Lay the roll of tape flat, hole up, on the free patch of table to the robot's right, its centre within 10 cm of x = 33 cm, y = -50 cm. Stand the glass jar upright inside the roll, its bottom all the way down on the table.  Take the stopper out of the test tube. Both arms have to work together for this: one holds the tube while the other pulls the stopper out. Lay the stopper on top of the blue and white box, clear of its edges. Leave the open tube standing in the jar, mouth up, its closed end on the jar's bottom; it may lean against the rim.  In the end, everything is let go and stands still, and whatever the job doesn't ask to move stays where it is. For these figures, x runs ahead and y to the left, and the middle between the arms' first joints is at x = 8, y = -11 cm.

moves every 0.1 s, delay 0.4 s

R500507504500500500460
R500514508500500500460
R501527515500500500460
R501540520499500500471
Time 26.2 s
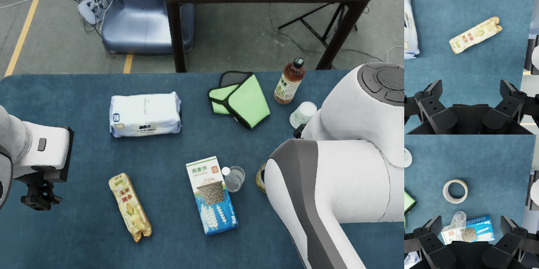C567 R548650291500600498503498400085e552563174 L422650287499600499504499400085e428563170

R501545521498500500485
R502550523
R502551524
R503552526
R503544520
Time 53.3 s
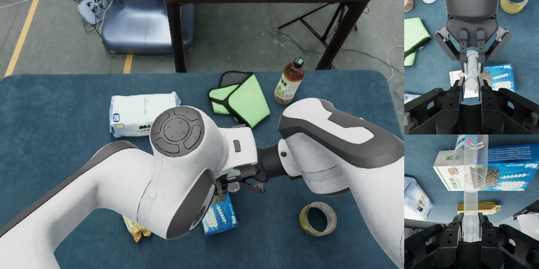C567 R513681299423564494515509402020e557556218 L509662297522597513515510402019e435556199

L504498499
L504498499
L504498500
L504498499
L504498499
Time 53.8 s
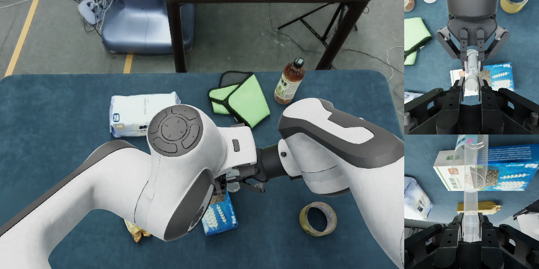C567 R513681299423564494515509402020e557556218 L508660296522597514516510402019e434556197

L504498499
L503499499
L503499499
L502500499
hold
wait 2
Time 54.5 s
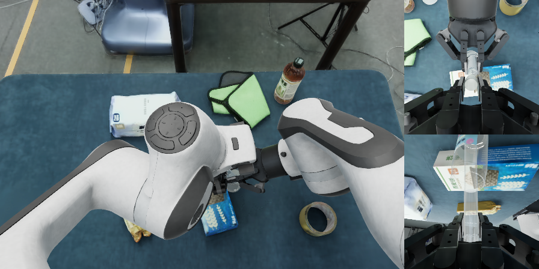C567 R513681299423564494515509402020e557556219 L509660296523596513516509402019e434556197

hold
hold
R501500501500500500540 L494506509498500502490
R501500501500500500540 L487511517498500504490
R501500501500500500540 L481523523497500506490
R501500501500500500540 L476534529496500508490
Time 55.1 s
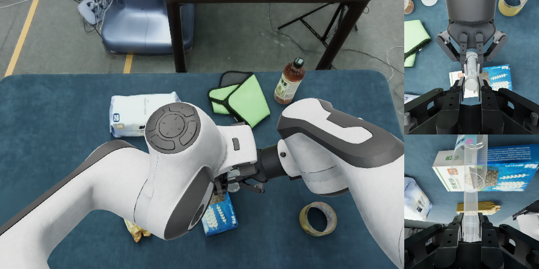C567 R513681298423564494516509402020e557556219 L509660296523596513515509402019e434556197

R501500501500500500540 L476542531496500509490
R502503502499500500533 L481549524495501510490
R502507502499500500522 L487553516495501510490
R503511502498500500510 L492555510496500510490
R503510502 L497544507498499507490
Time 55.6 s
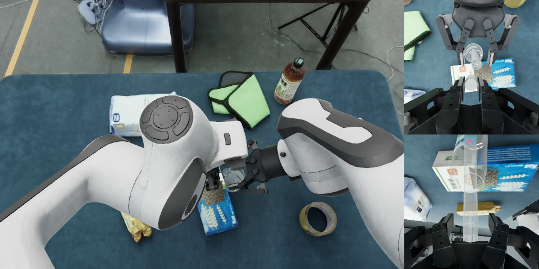C567 R513681298423564494516509402058e557556219 L504663299520598510516507401019e434556201

R505519504498501500500 L504539497498499507490
R506526506497501501500 L508537488499499508490
R507530507496501501500 L510535483499499508490
R508536508495501502500 L512534482500500507490
R508537509495502502500 L511532484500500505490
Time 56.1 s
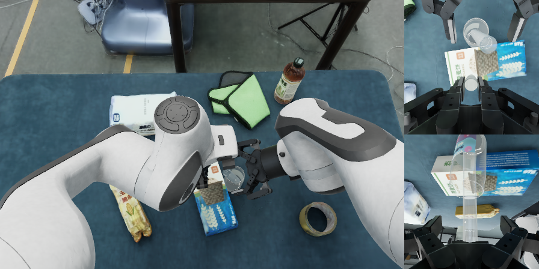C567 R514684299425565492517507402085e555556223 L498680301510599503514501401019e437556214

R507533510496502502500 L510528488500500504490
R506525509497502502500 L508528493
R503515509498502502500 L506527497
R501507508499502503500 L506527499
R499502508500502503500 L505525500
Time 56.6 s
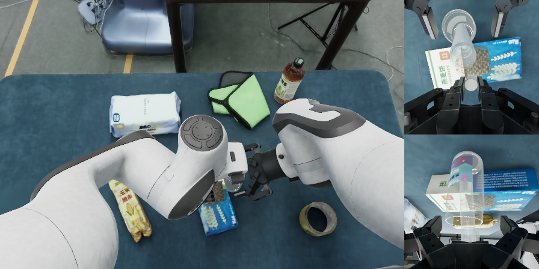C567 R517696299426566489517502402085e550559235 L500689294502600499514498401019e439558220

R498498506500503503500 L505522500
R497496506500503503500 L505520501
R497495505501503503500 L504519502
R497495505501503503500 L504519502
R497495505501503503500 L503519502
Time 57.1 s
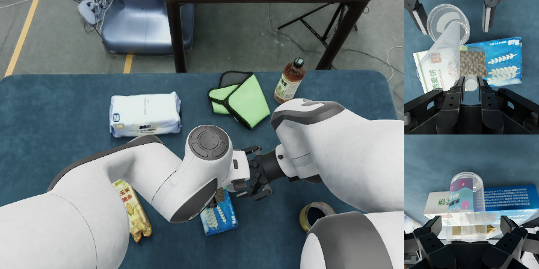C567 R519703300426566486518499402085e546563244 L501696292500600498514498401019e440559225

R497495504501503503500 L503517502
R498495503500502503500 L503514502
R499496502 L503511502
R500498501 L504509502
L504508502
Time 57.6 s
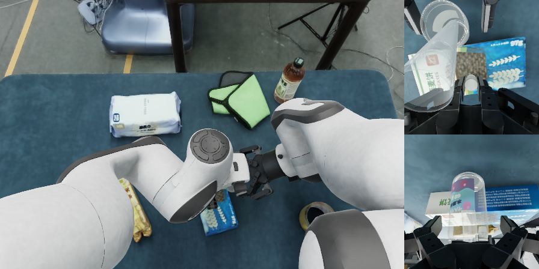C567 R518703301426566487517499401085e546563245 L501699291500600498514498401019e441560229

L503508501
L502506500
L501504500
hold
hold
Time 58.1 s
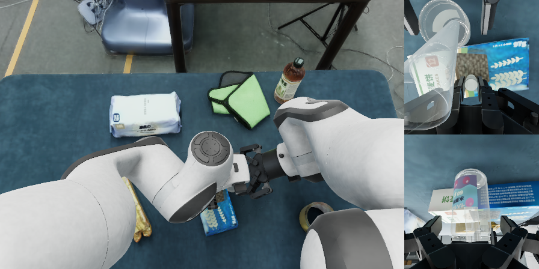C567 R518702302424564488515500401085e546563245 L502701292500600499515499401019e441561230

hold
R500500500500500499460 L500500501501500500527
R500500500500500499460 L500500501501500500527
R500500499500500499460 L500500501500500500527
R500500499500500499460 L499500500500500500520
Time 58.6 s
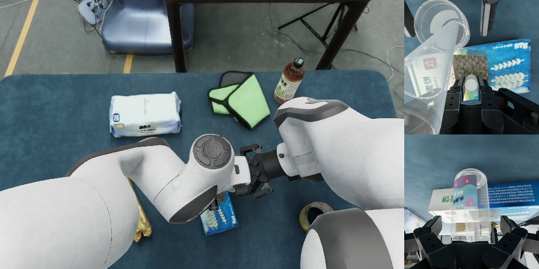C567 R518702302424564488515500401085e546563245 L502702292500600499514500401019e441561232

R500500499500500499460 L499500500500500500508
R499501499500500499460
R499501499500500499460
R499501499500500499460
hold
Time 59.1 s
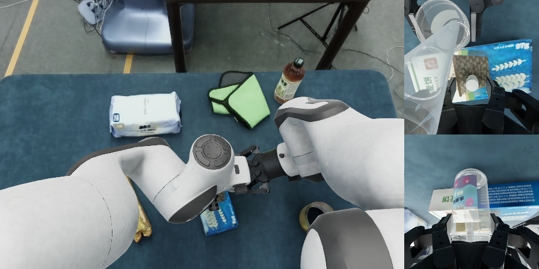C567 R518702302424564488515500401053e546563245 L502703292500600500515500401045e441561232

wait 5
L500492499
L500485499
R500493499 L497469499500500500540
R500485499 L495454499500500500540
R501469499 L490443497500500500540
R501454498 L485437496500500500529
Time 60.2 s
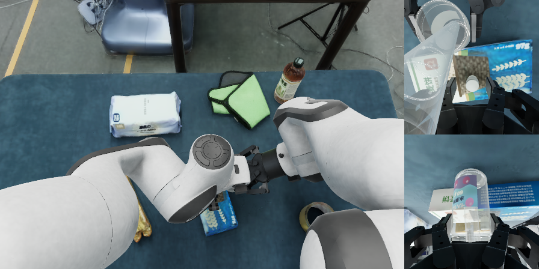C567 R518702302424564488516500401053e546563244 L502703292500600500515500401045e441561231

R501449497 L484445495500500500517
R501450496 L485456493500500500506
R501462493 L488473493
R502475490 L491487493
R503486490 L493495493
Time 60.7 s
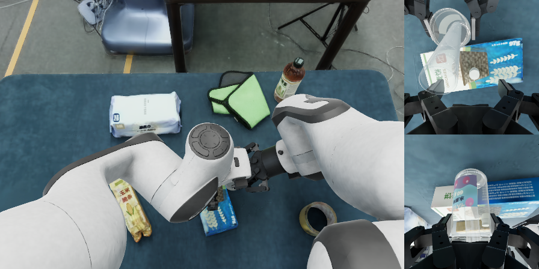C567 R518698303425565488516499401053e547561241 L501690293500600500514500401082e440558222

R504491491 L495498493497499499500
R505492492 L496497494497499499500
R505492493 L496496495497499499500
R504491495 L497496496
R502491496 L498495497
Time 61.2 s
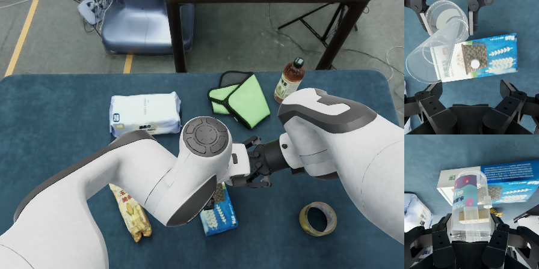C567 R517689303424564489515501401053e551558232 L498682293499600502514503401085e438556212

R501492497 L499496498
R500495498 L500497498
R500498499 L501498498
hold
hold
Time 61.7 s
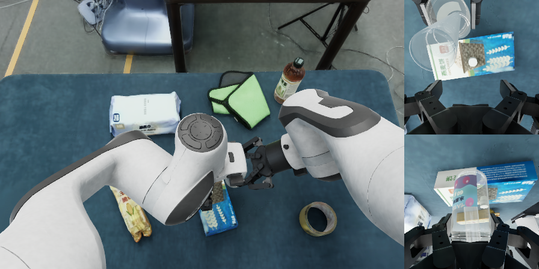C567 R518688302425565488515500401053e552558231 L497682292500600499515499401085e438556212

R500502501
R500503501
R500503501
R500503501
R500503501
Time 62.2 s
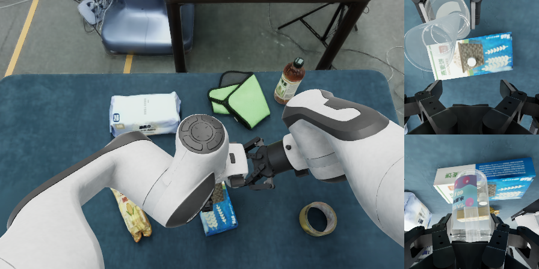C567 R518686301424564489515500401053e553557229 L498681291499600500514500401085e438556210

R500503501
R500503501
R503494500
R507485498
R519481493500501500490
R530477489501503501490
R531476489502504502490
R536480484502505502490
R537484480502505502490
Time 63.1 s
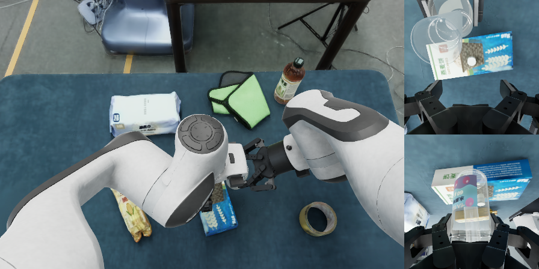C567 R519686300425565487516499401053e554557228 L497681291499600500514500401085e437556210

R537488477501505502490
R537490476501505502490
R538491477502504502490
R537491478502504502490
R537491479503503502490
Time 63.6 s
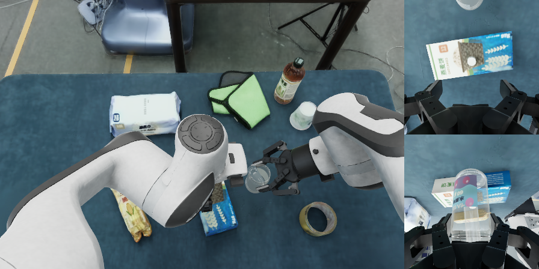C567 R534683296425566488514498401053e558556222 L497681291499600500514500401085e437556210

R538491479504503503490
R537492479504502503490
R538492480505502502490
R539492481505502502490
R539491484505502502490
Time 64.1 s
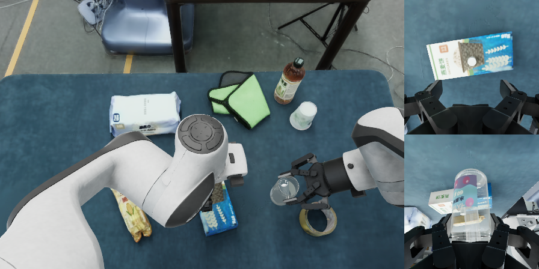C567 R550682288425566490509496401053e562556217 L497681291500600500514500401085e437556210

R527491491504501502490
R524494493504501501490
R521497494503500501490
R521500494503500501490
R521501494503500501490
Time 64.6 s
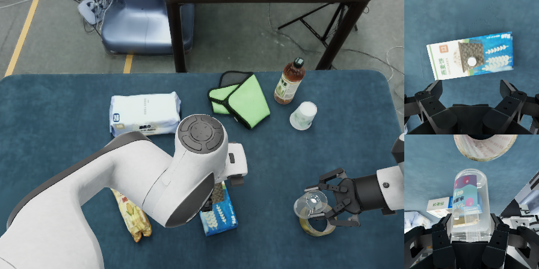C567 R565682280424565494505497400053e565556214 L497681291500600500515500401085e437556210

R520503494
R516503496
R512505498
R510507500
R509508500
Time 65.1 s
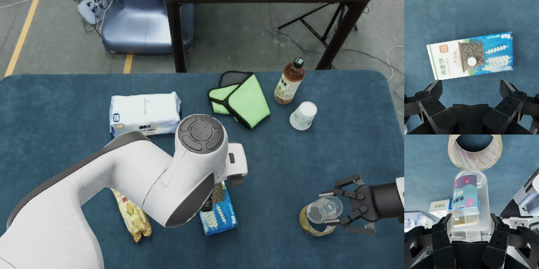C567 R573681277424564497503498400053e566556213 L497681291500600500515500401085e437556210

R509509500
R509509500
R508507502
R507505503
R505502505
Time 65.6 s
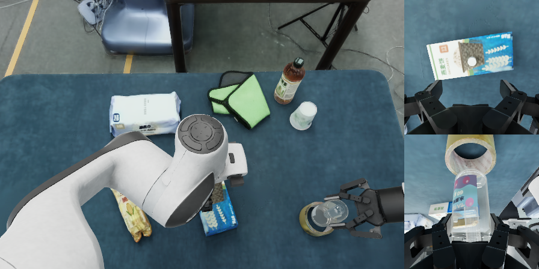C567 R576683275424565497503498400053e566557215 L497681291500600500515500401085e437556210

R504501506503501501490
R503500506503501501490
R503499506503501501490
R502499506503501501490
R501500506
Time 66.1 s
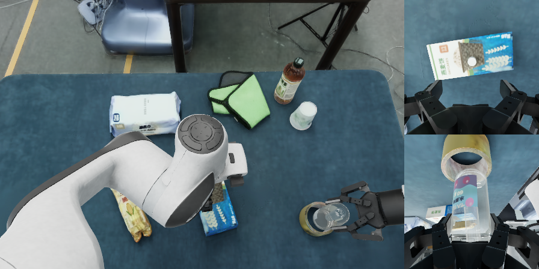C567 R577685274424565495504497400053e566557219 L497681291500600500515500401085e437556210

R499500505
R498501503
R498501502
R498501501
hold
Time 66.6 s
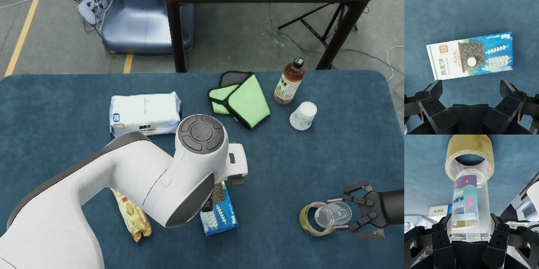C567 R579685275424565498503500400053e566557219 L497681291500600500515500401085e438556210

hold
hold
hold
R501504500
R501508500
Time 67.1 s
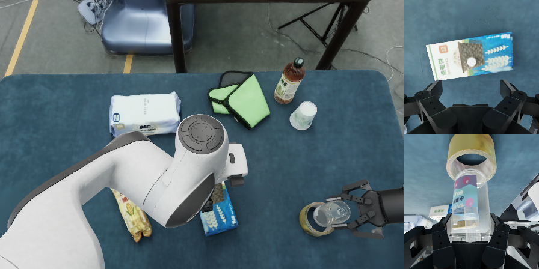C567 R578685275423564497504500400053e566557220 L498681291500600500515500401085e438556211

R501512500
R502516499
R502518499
R503519499
R503522500
R502525500
R502521500
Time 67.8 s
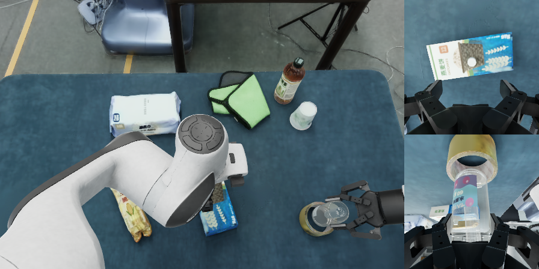C567 R578687275423563498503501400053e566558223 L498681291500600500515500401085e438556211

R502521500
R501520500
R501519501
R500517501
R500515500
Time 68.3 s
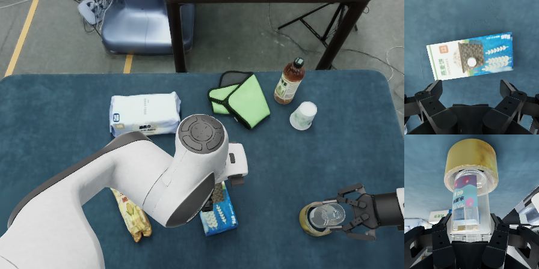C567 R578693275422563499503501400053e566559232 L498681291500600500515500401085e438556211

R501515500
R501514500
R501514500
R501512499
R501509499
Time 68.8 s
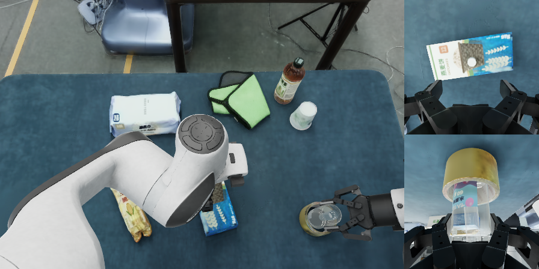C567 R578698275423563498503500400053e566562239 L498681291500600500515500401085e438556211

R501506499
R501504500
R501503500
R501503500
hold
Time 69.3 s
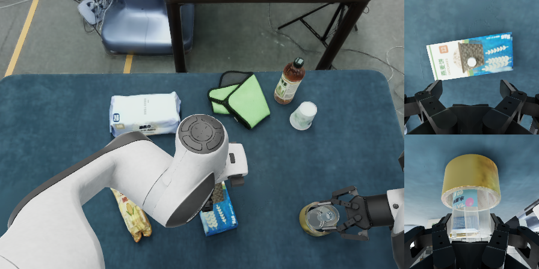C567 R578701275423564497504500400053e565563243 L498681291500600500515500401085e438556211

hold
hold
hold
R500501499500500500532
R500501499500500500532
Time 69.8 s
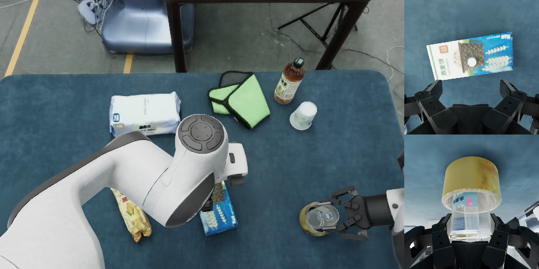C567 R578702275423564497504500400053e566563243 L498681291500600500515500401085e438556211

R500501499500500500532
R500501499500500500525
R499500499500500500514
hold
hold
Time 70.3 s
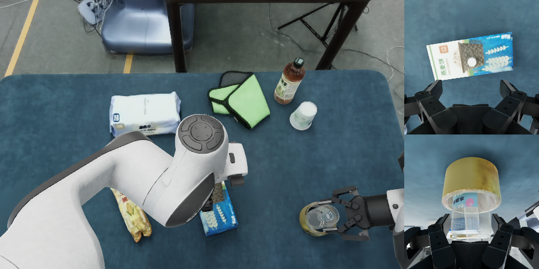C567 R579702275423564498503500400065e566563243 L498681291500600500515500401085e438556211

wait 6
R504495500
R510491500
R516486501
R522480501
R528470500
R532460499
R534452498
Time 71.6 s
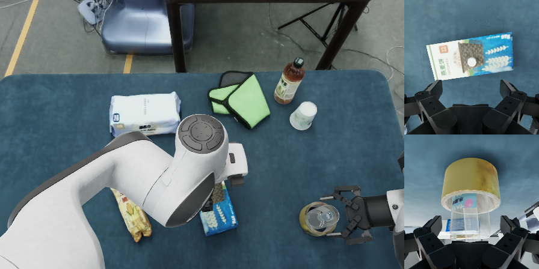C567 R579702275423564498503500400085e566563243 L498681291500600500515500401085e438556211

R535447499
R528453498
R522460497
R513472495497499500500
R507481494496499500500
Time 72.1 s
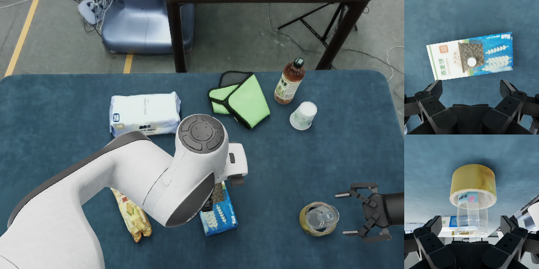C567 R588695276424564499503502400085e568563240 L498681291500600500515500401085e438556211

R503487494495499500500
R503489493495499500500
R503489493496499500500
R503489493496499500500
R503489495497499500500
